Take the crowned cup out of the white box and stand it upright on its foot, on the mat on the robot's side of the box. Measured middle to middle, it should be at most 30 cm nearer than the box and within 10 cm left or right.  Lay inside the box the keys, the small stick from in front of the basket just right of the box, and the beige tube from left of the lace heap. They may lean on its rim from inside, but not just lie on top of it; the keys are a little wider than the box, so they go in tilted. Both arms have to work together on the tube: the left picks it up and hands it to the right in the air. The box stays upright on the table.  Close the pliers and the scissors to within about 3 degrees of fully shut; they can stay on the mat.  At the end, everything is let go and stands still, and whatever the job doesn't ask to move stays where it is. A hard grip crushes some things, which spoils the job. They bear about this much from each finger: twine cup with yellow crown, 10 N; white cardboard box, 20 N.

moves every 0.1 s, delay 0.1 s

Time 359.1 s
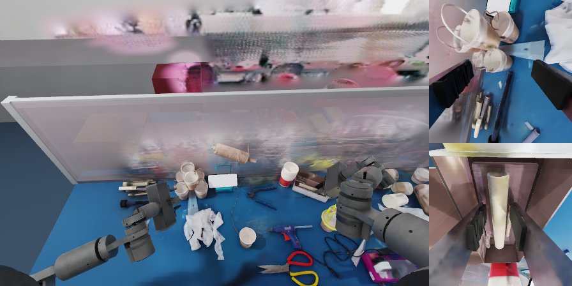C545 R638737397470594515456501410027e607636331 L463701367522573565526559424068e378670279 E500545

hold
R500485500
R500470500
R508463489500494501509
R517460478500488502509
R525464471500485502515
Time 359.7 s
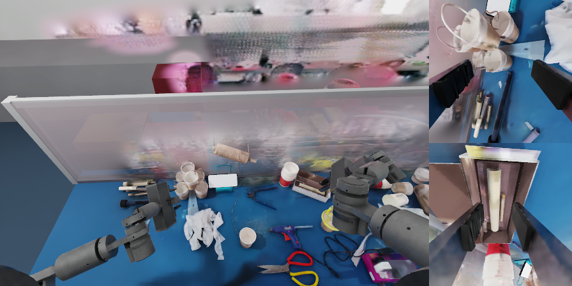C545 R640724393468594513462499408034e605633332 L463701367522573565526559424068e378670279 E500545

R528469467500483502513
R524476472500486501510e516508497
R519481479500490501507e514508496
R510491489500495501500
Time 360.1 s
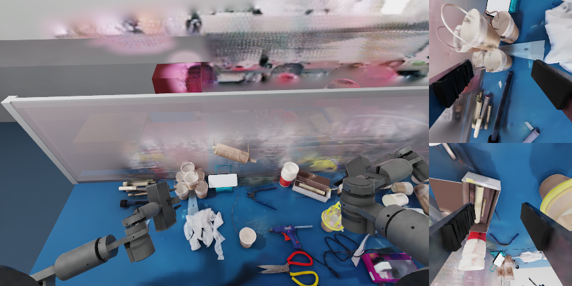C545 R648713382463593506481499402053e610634333 L463701367522573565526559424068e378670279 E500545

R504498498
hold
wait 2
R504504497501496500500e505505496
R515514490502485500500e524518488
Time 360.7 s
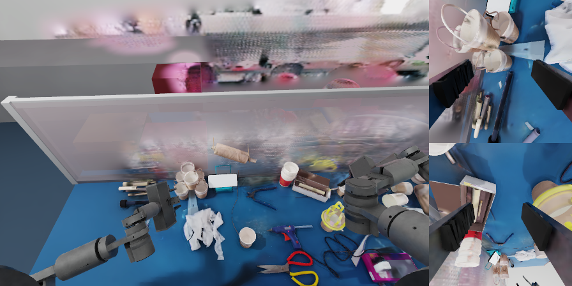C545 R651710379462592504486499401055e612635333 L463701367522573565526559424068e378670279 E500545

R528526477501474501500e545529478
R536534460500467503500e560533469
R537533448498467505500e562530465
R533527447496473505500e554521467
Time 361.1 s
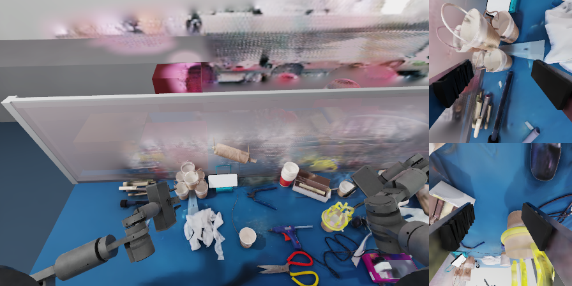C545 R662722367459591490528502404055e631647323 L463701367522573565526559424068e378670279 E500545

R523516462497483504500e535511478
R511506483498494501500e514503491
R503501497
hold
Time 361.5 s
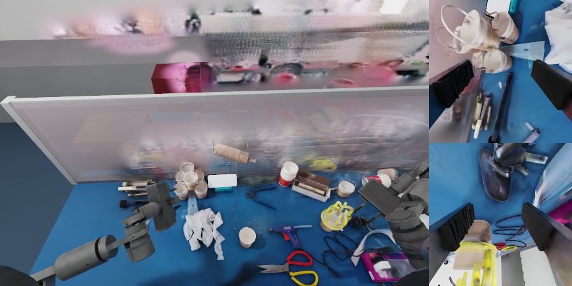C545 R669728355459588478547500412055e644652315 L463701367522573565526559424068e378670279 E500545

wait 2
R500505500
R499511500
R499513500
R500514500
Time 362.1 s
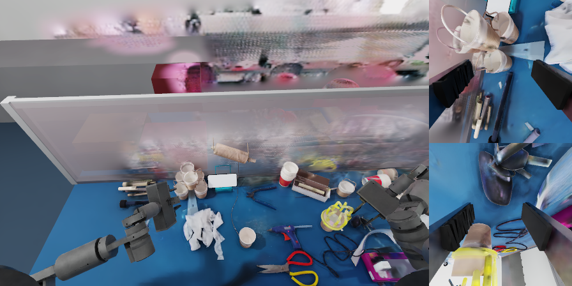C545 R669731355459588478547500412055e645652315 L463701367522573565526559424068e378670279 E500545

R500508500
R500507500
R500511500
R500513500
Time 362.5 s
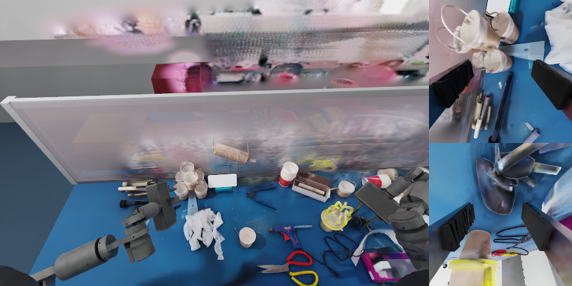C545 R669735355459588478547500412055e646652314 L463701367522573565526559424068e378670279 E500545

R500510500
R500504500500500501495
R500501500500500501495
R500500500500500500491
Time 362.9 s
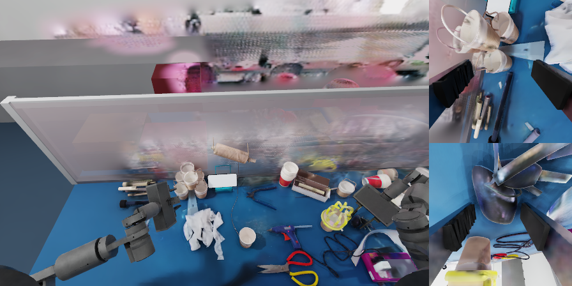C545 R669739355458588478547500412051e649651314 L463701367522573565526559424068e378670279 E500545

R500499500500500500491
R499499500500500500491
R500500500500500500491
R500500500500500500491
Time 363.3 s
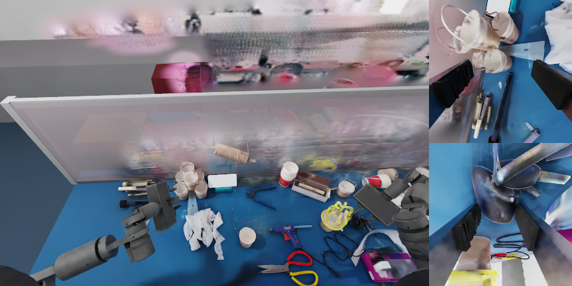C545 R669739356458588478547500412039e649651314 L463701367522573565526559424068e378670279 E500545

R500499500500500500491
R500500500500500500495
R500500500500500500495
R499486503500500500495
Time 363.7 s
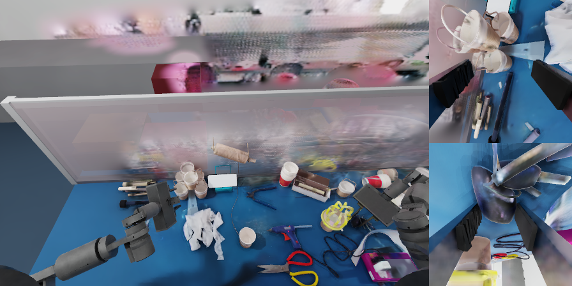C545 R669739356458588478547500412038e648651314 L463701367522573565526559424068e378670279 E500545

R497473505501500500505
R487468516506503498500
R477466525511505496500
R471468528514506495500
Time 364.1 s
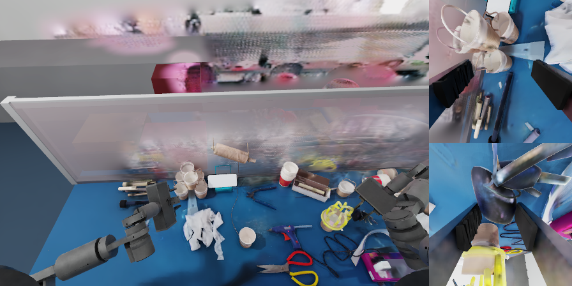C545 R666728360459590485544505410038e640652315 L463701367522573565526559424068e378670279 E500545

R469471530515507495500
R474478524512506496500
R480483518509504497500
R489491509504502499500
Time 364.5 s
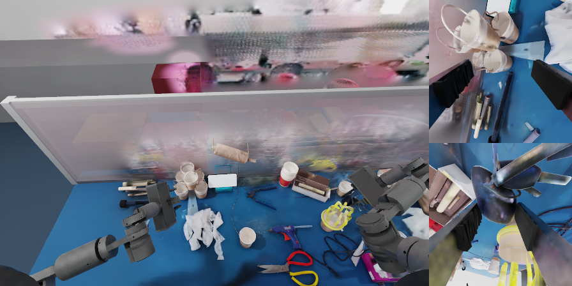C545 R656717371465594504537518409038e622654314 L463701367522573565526559424068e378670279 E500545

R496497502
hold
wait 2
R500500506501501499500e499501498
R497502520504502495500e498505492
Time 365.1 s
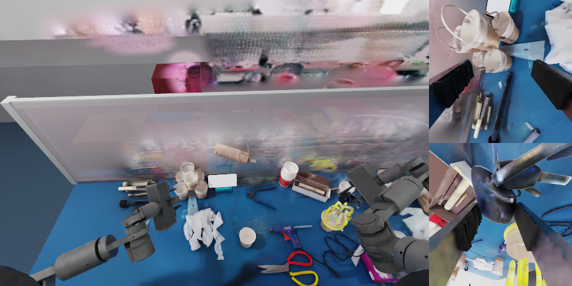C545 R653715373466594509536521409038e619654313 L463701367522573565526559424068e378670279 E500545

R490504535508503491500e497510484
R477504544511504491500e496513478
R463504547512505494500e496514475
R451505542512505497500e497514475
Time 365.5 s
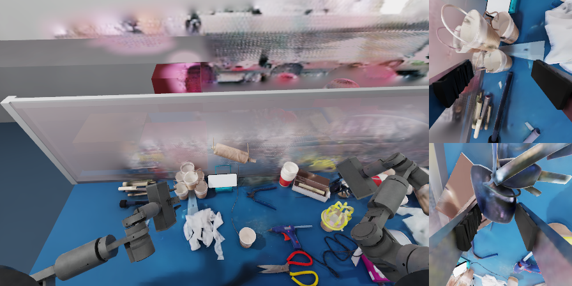C545 R646716390478595524532530410038e618658307 L463701367522573565526559424068e378670279 E500545

R445505532511504500500e498513475
R450505520508503503500e499510479
R467504510504502503500e499505488
R487502502e499502495
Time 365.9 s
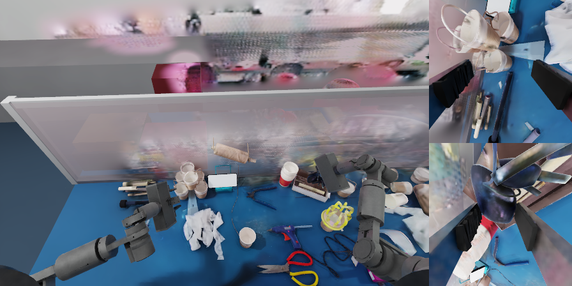C545 R627718402479590538526543414038e617663298 L463701367522573565526559424068e378670279 E500545

R497500500
hold
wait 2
R500505500
R500512500
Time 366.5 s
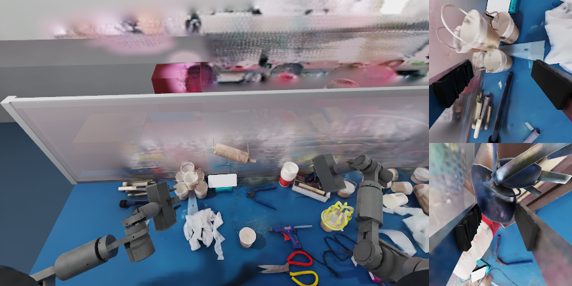C545 R624719403479589539525544414038e617664297 L463701367522573565526559424068e378670279 E500545

R499514500
R499513500500500499500
R499513500
R499513500
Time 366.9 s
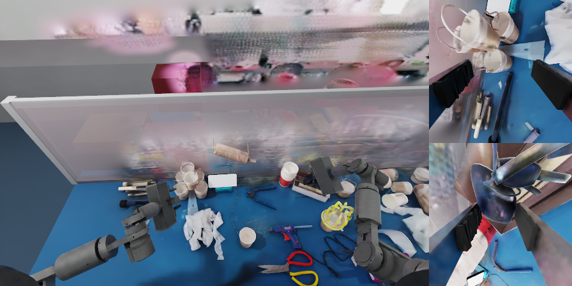C545 R624724403479590539525544414038e617664296 L463701367522573565526559424068e378670279 E500545

R500513500
R500514500500500499500
R499514500
R499509499
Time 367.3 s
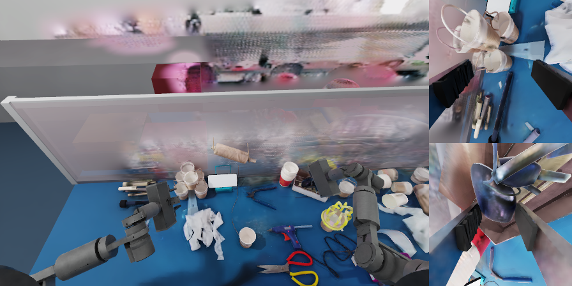C545 R623730404480590539525544414038e617664295 L463701367522573565526559424068e378670279 E500545

R500503499500500500514
R500501499500500499508
hold
hold
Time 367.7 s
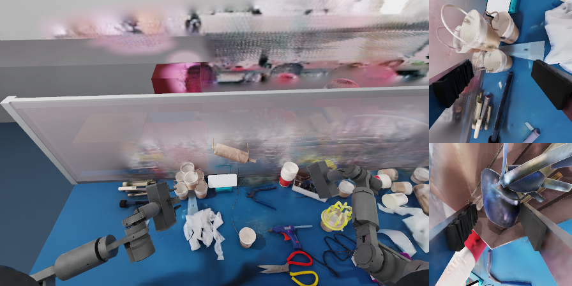C545 R623732403481590539526543414047e617664295 L463701367522573565526559424068e378670279 E500545

hold
hold
hold
R504486497
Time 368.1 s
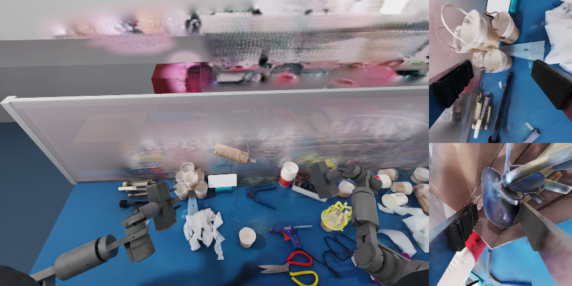C545 R623732403481590539526543414047e617664295 L463701367522573565526559424068e378670279 E500545

R507472494
R501461493497503502505
R493454492494505503505
R481453494491507505515
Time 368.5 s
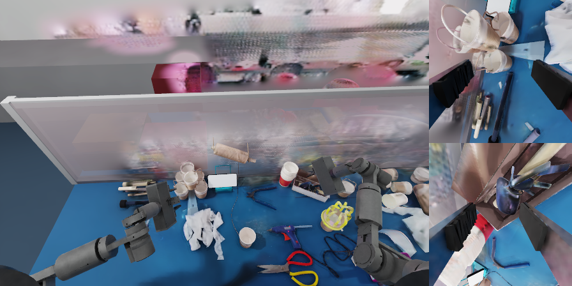C545 R624722401480591537524541412050e616664295 L463701367522573565526559424068e378670279 E500545

R471455496488509506513
R468455497487510507516
R468455497488510507512
R468455497488509506515
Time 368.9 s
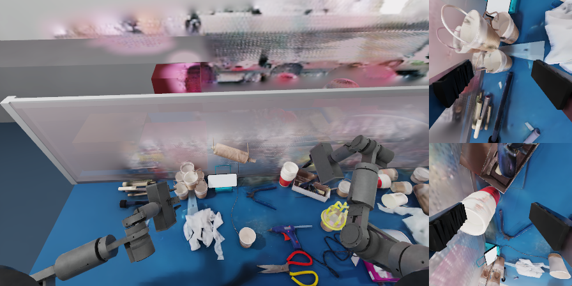C545 R612700397475594522506524403075e608656308 L463701367522573565526559424068e378670279 E500545

R468456497488509506512
R474464499490508506510
R480473499493506505507
R490486499497503502500
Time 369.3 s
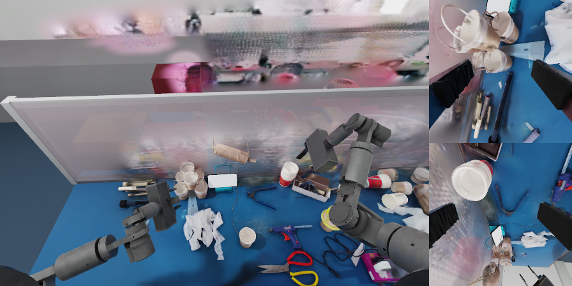C545 R600684395469595509492507401094e601647319 L463701367522573565526559424068e378670279 E500545

R498496501
hold
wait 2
R496505502e500501499
R483521505500499499500e499504494
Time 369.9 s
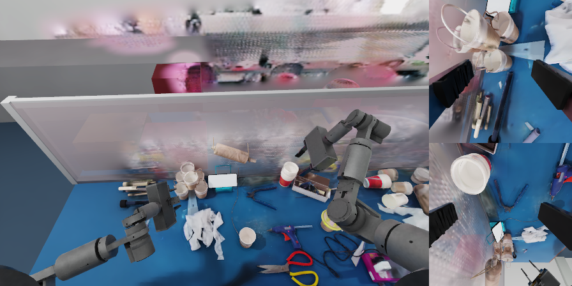C545 R599682395468594508491506401095e599645320 L463701367522573565526559424068e378670279 E500545

R466542507e498509488
R451558504499499500500e497512483
R442568496497500501500e497513481
R440571486496501501500e497514480
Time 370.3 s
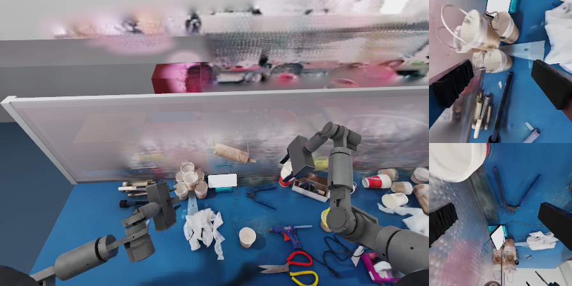C545 R582702399468595508491505401095e598649314 L463701367522573565526559424068e378670279 E500545

R445567478496502502500e497513479
R456555476497503502500e497511482
R474533482498502501500e498507488
R491512492e500502496
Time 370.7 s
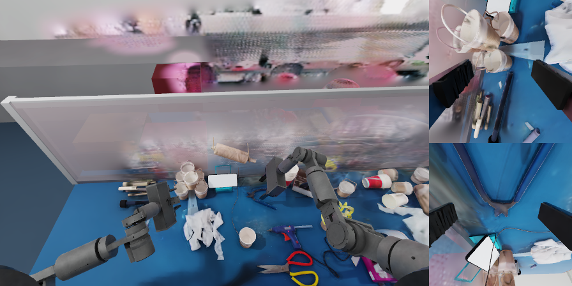C545 R561728391466594505487501401095e597654307 L463701367522573565526559424068e378670279 E500545

R498502498
hold
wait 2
R500506501
R500511502
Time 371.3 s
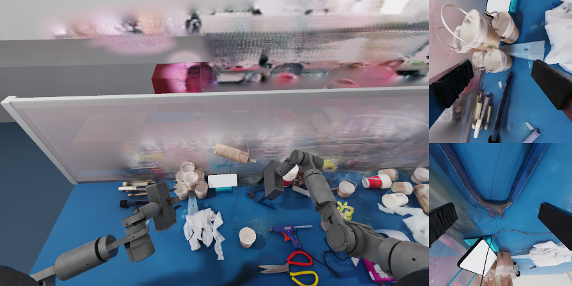C545 R560730390466594505487500401095e597654307 L463701367522573565526559424068e378670279 E500545

R500513503
R500511503
R501510501
R501512500
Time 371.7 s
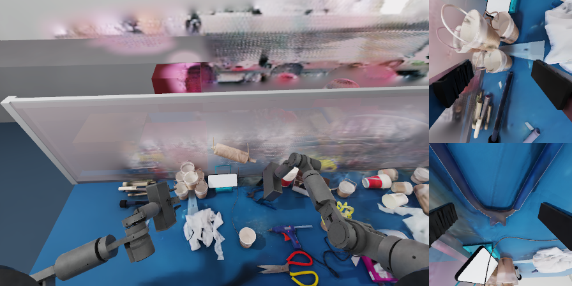C545 R560735391466594505487500401095e598654308 L463701367522573565526559424068e378670279 E500545

R500514500
R500508500
R500502500499499500495
R500500500500499500495
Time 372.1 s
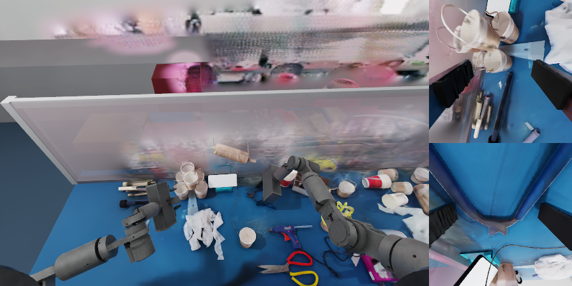C545 R560739391466594504487500401094e599654309 L463701367522573565526559424068e378670279 E500545

R501499501500500500491
R500500500500500500491
R500499500500500500491
R500500500500500500491
